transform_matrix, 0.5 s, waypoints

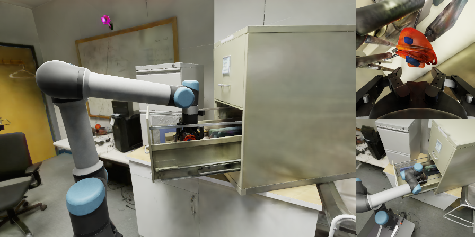R 456 -153 269, 3 8 -100, 8 -99 -8, 76. Camera -253 -555 592, 81 53 -24, 54 -84 -5
matrix: 0.997 0.077 0.028 0.456 0.075 -0.994 0.081 -0.153 0.035 -0.079 -0.996 0.269; gripper: 0.076

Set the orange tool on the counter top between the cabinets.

matrix: 0.986 0.007 0.169 0.463 -0.002 -0.999 0.054 -0.151 0.169 -0.053 -0.984 0.229
